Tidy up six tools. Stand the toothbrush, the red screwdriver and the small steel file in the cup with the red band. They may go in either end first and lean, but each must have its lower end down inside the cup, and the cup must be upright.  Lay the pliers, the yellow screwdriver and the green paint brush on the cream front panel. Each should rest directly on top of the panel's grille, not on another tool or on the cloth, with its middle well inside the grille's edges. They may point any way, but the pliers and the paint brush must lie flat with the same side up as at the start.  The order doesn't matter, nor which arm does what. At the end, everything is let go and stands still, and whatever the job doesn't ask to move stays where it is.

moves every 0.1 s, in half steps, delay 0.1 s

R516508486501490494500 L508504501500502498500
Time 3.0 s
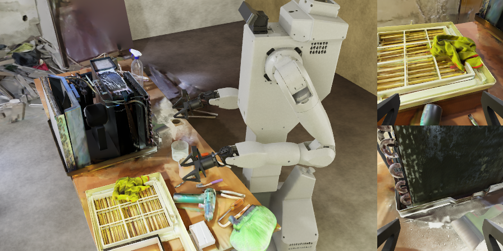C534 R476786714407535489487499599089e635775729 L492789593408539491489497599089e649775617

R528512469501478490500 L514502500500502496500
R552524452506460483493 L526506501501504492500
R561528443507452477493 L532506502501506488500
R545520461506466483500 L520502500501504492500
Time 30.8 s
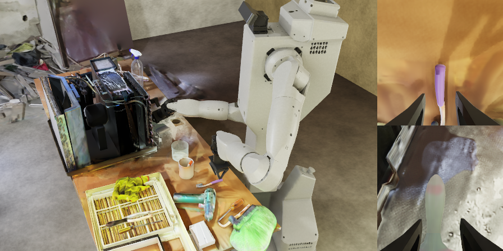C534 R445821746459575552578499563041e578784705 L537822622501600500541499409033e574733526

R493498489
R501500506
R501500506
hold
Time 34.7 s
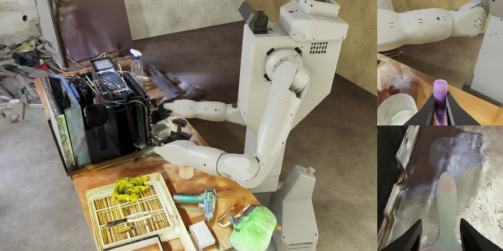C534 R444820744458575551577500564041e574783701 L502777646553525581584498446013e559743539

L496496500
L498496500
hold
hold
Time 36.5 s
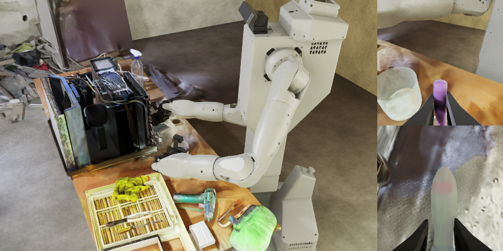C534 R445828747462580546577500564022e572782700 L498795642553525581584499446026e556746544

R500506496500498500479
R500506496500498500479 L494498497
R502506498500500500479e499498492 L498498498
R502506498e499498492
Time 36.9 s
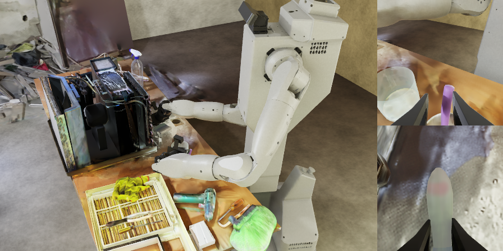C534 R445828747462580546577500564022e572782700 L497795642553525581584499446027e555745544

R507484491498494500490 L500498496
R512462485498488498490 L497492494
R533440462500470500490 L493486489
R542424439502454502490 L494484485
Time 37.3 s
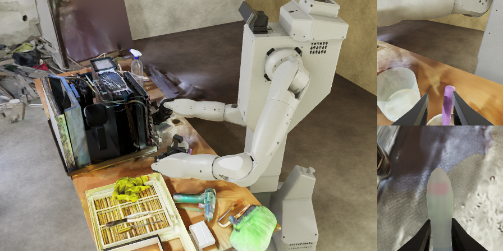C534 R448823744459582541570499571022e578783701 L496794642553524581584500445027e555744543

R563424415500438502490 L496484479e494474479
R580430419502434500490 L497482475e495470475
R589430418504430500490e598498752 L500478470498498502500
R594418403506418503490e575472813 L500474468
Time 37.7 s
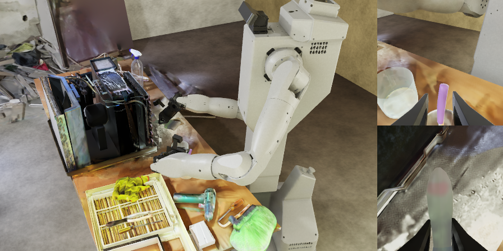C534 R457814729448582524544501590022e592785713 L496791637553525581584499446027e555741540

R611398366504398502490e552444851 L512480465498496502505
R638388329502382500490e528412878 L517484462498494500505
R665384301502368498490e500384893 L523484459498492500506
R694378280505356495490e465352907 L525484457498490500500
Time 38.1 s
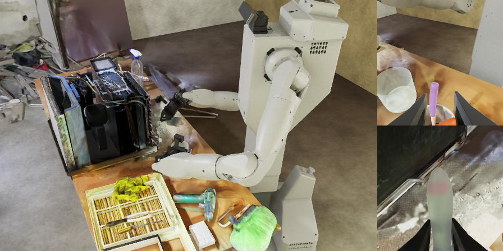C534 R459804723440579514525502597022e595784734 L498786631550526583586500448032e560736534

R712376250505346493490e413330900 L530488455496488500507
R729370222505336491490e369316879 L534490456496488500505e548462453
R731374188505332489490e320318835 L536490454498488500507e550460454
R735376160508326487490e265316790 L536490454498488500505
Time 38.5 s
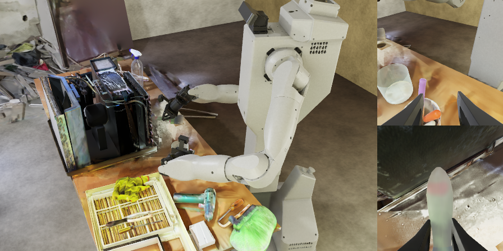C534 R462796711436577501504501600022e591779754 L504784623543527586589499455039e568730526

R720386136510324485490e216320731 L534488456496488500508
R705400120512324483490e175324670 L532486455496488502506
R678424115516332482490e149332604 L536490456498488500508
R646442109514338482490e130336540 L538494456498486500505
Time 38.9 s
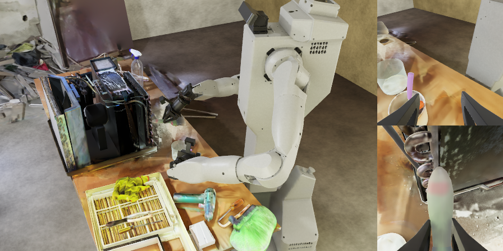C534 R464789694435576490480496598022e580773768 L509781615535529589593500463048e577723519

R616448077507342479490e118346476 L538494456496486500507
R500500500500500500490 L500500500500500500505
R500500500500500500490 L500500500500500500500
R480482534505510509490 L499500512
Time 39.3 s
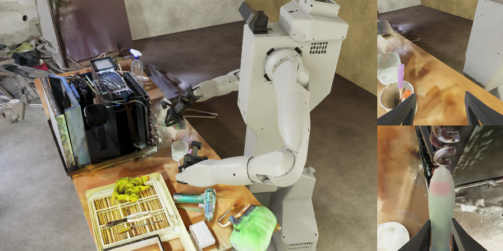C534 R465791694437577492479493598022e576770773 L512781611531530590595499468053e584719515

R491490511502504504490 L509494505
R501494494 L503502492
R501494492e508508487 L500502496
R501492494e508508487
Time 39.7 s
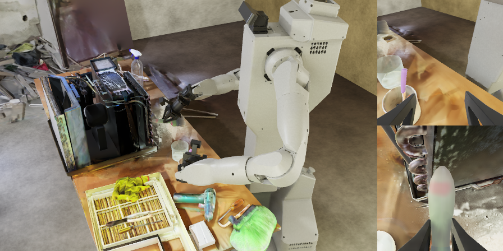C534 R464790697436576495482491598022e576770773 L513780612531530590595500468053e583719516

R501494492
R499492494
R498494498
R500496500
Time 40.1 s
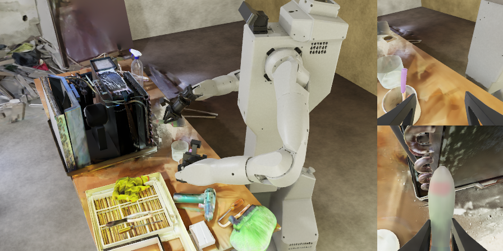C534 R464790696436576494481492598022e577771772 L513780612531530590595500468053e583719516

hold
hold
hold
hold
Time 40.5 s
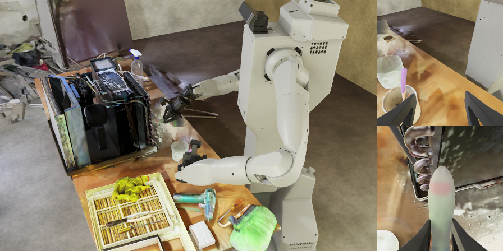C534 R464790696435576494481492598022e577770773 L513780612531530590595500468053e583719516

hold
R507498495500494502490 L503500494
R515496490497490506490 L507498491500498500500
R528492485495484507490 L515494480498494500500
R540496483495480507490e502454569 L521492472498492500500
R552494470495472507490e497446576 L530490465498490500507
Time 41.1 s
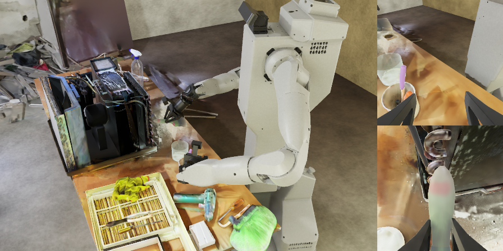C534 R468788692433572484472495596022e577766779 L515779609529531591595499470053e587716514

R555486464495468507490 L533490462498488502507
R532488482497482506490 L523494475500492500505
R523486473498482502490 L523494473500494500505
R528486449496474498490e461474521 L525490473500492500505
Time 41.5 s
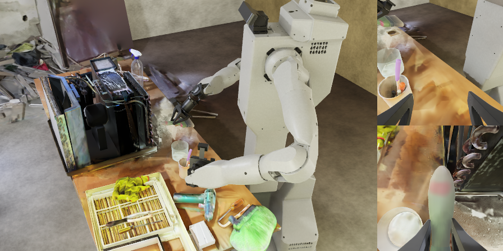C534 R476786686434569471456497590022e575759788 L519778603523532592597499476061e594709511

R526490453498478498490e455470523 L525492477498492500500
R503478456500480500490 L524494469496492500500
R492474449500478502490 L523492473498492502500
R499478439498478498490 L523492477500494500500
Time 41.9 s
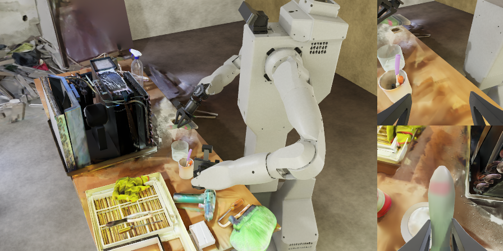C534 R481784675443571459441499581022e568756789 L523776597518534592598500481063e600704509

R498484433500480498490e428494479 L523494479500494500506
R491488428500482498490e417492474 L516494482500494500506
R482482419502480498490e406492462 L516496482498494500500
R477480445502488500490e423486474 L511496489
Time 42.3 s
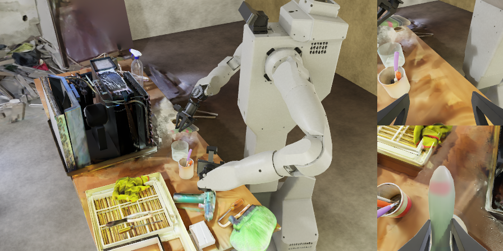C534 R483784663451573453431500572022e557756785 L527775593515535593599499485068e604699508

R472478436500486500490e420490464 L509498493
R470486432502486500490 L506498497502498500500
R464490429504486500490 L508498497
R478490449500492500490e435484470 L506498499
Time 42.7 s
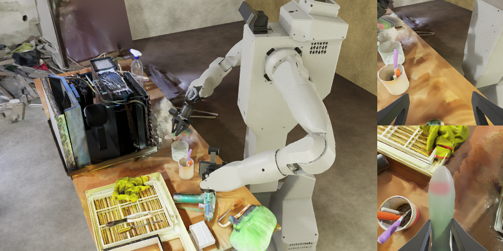C534 R477782651456574450425499566022e544755778 L528775592514534593599499486068e605697507

R478492449500492498490e431474471
R466494448504492498490
R445490439504494502490
R470488448e440478462
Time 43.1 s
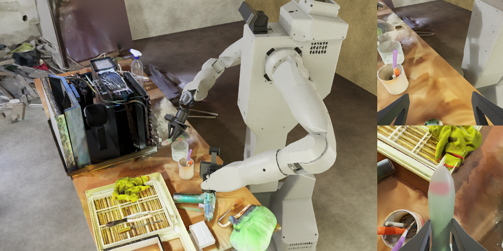C534 R472782641459576449422499562022e533753770 L528775591514534593599499486068e606697507

R482496447500498498490e440474464
R472500446504500497490
R447492435
R472488446e449478456
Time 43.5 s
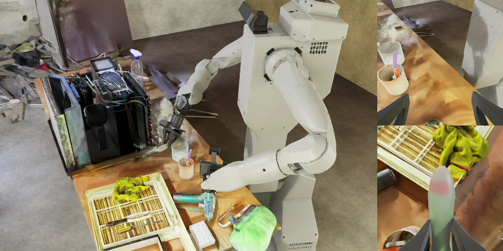C534 R467783631461578451421499561022e523751761 L528774591513534593599499486068e606697507

R486496446502498498490e447470457
R474498446506500497490
R449492435506506501490
R477488443e456472450
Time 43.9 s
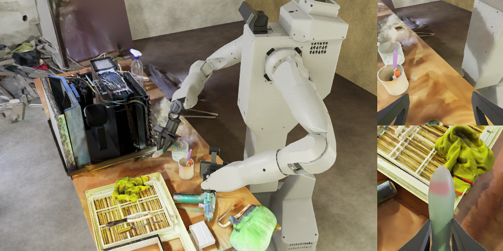C534 R463783621461580453422498562022e515748751 L528774591513534593599499486068e606697507

R491498442e453462456
R475500443502502498490
R449496435502506502490
R474490446e462466451
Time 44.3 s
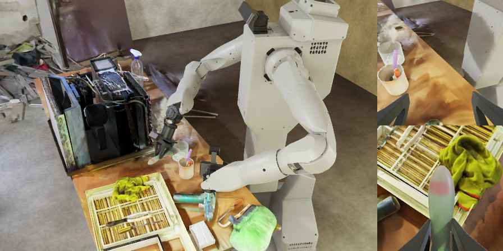C534 R459784608463581454422500563022e507743739 L528774591513534593599499486068e606697507

R489498444498502500490e461460453
R473502444502506500490
R448498433502510504490
R478494445e476472447
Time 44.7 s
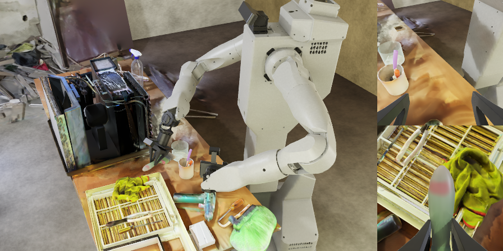C534 R455786600462582457424499565022e503739729 L528774591513534593599499486068e606697507

R486502446498508500490e480474447
R473508444500514500490
R451512438500520504490
R484508450498510500490
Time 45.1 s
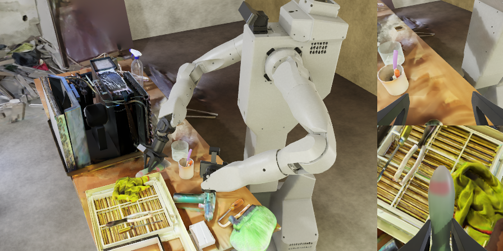C534 R449788588458581460430499572022e501737715 L528774591513534593599499486068e606697507

R492518451498510500490e501494444
R484534450498516500490e506496430
R468548448502520500490
R485524458500512500490
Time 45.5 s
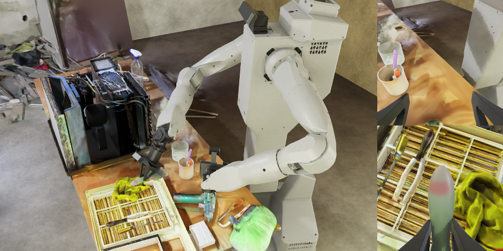C534 R445794581454581464437499578022e502737704 L528774591513534593599499486068e606697507

R495528459498510500490
R494542463498514500490
R485554476502516500490
R498552482502512498490
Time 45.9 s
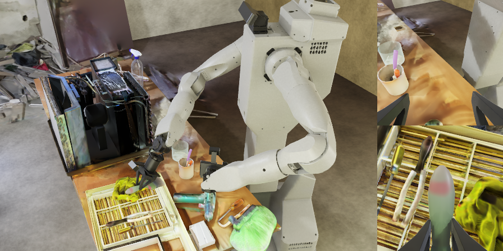C534 R443800574451581467444500583022e505738694 L528774591513534593599499486068e606697507

R502540484500508500490
R501534488500506500490
R501530494500506500490
R498520498
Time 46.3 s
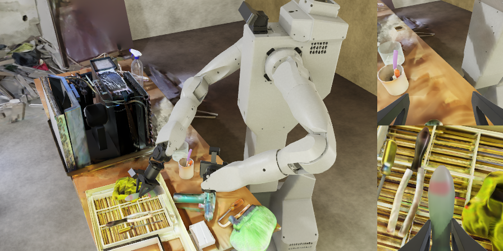C534 R443806572450581469447500585022e509740688 L528774591513534593599499486068e606697507

R500518500
R500516500500502500490
R500518500500504500490
R500520500
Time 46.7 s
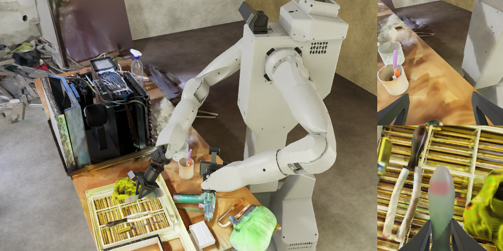C534 R443809572449581470449500586022e510741686 L528774591513534593599499486068e606697507

R502520498500504500490
R502514498
R502508498
hold
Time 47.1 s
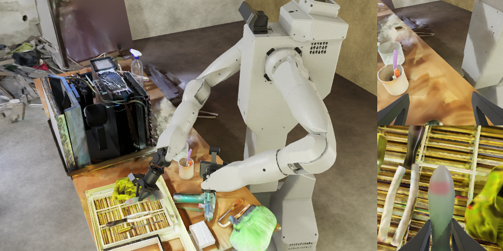C534 R443811572449581471450500587021e511742684 L528774591513534593599499486068e606697507

hold
hold
R502514500
R504526500
R504536500
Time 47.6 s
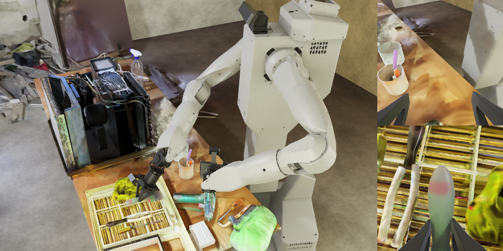C534 R443813571449581471450500587021e512742684 L528774591513534593599499486068e606697507

R506538501500498500490
R504530498
R500522500
R500510498498500500514
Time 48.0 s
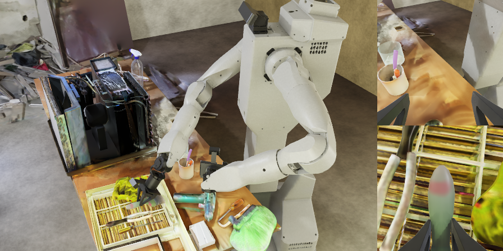C534 R443819571449581471450500586021e514743682 L528774591513534593599499486068e606697507

R500504498500500500512
R502504502500500498510
hold
hold
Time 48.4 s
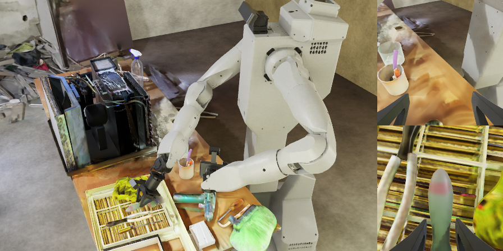C534 R443819571449580470450500586031e514743682 L528774591513534593599499486068e606697507

hold
R502480502
R505456505
R518428516500494500514
R527410529500488502514
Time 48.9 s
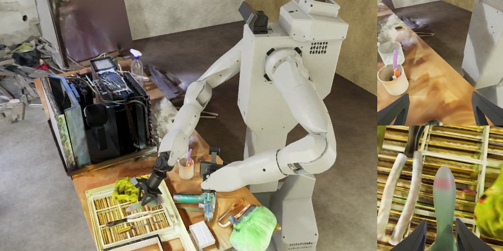C534 R447813571450581470448500585036e512743687 L528774591513534593599499486068e606697507

R529408544498482504527e470504599
R528418554498480504520e476504602
R520446549498482504518
R521474539500484504509
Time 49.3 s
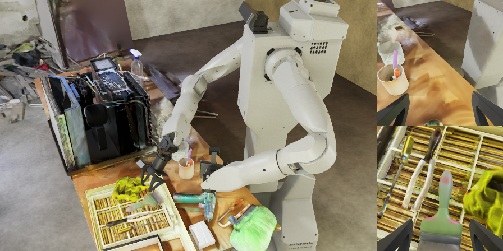C534 R453795578453579461437501578065e507743702 L528774591513534593599499486068e606697507

R507488523502492504505
R501492508
R498492498
R498492498
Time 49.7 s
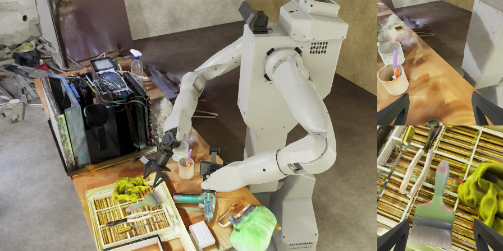C534 R455796582453579460435500576069e506743708 L528774591513534593599499486068e606697507

R498494500
R498494500
R498496500
hold
hold
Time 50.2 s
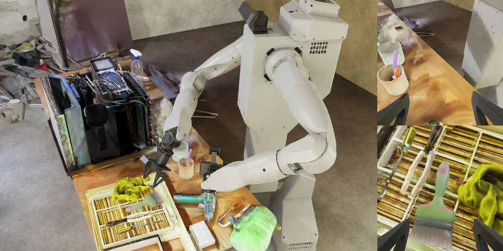C534 R455795581453579460435500576069e505743708 L528774591513534593599499486068e606697507

hold
hold
hold
hold
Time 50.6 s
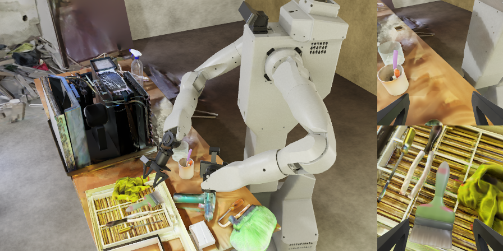C534 R455795581453579460435500576069e505743708 L528774591513534593599499486068e606697507

hold
hold
hold
hold
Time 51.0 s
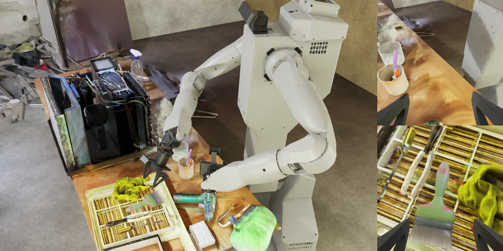C534 R455795581453579460435500576069e505743708 L528774591513534593599499486068e606697507

hold
hold
hold
hold
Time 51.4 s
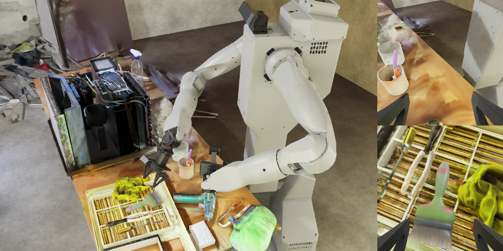C534 R455795581453579460435500576069e505743708 L528774591513534593599499486068e606697507

done
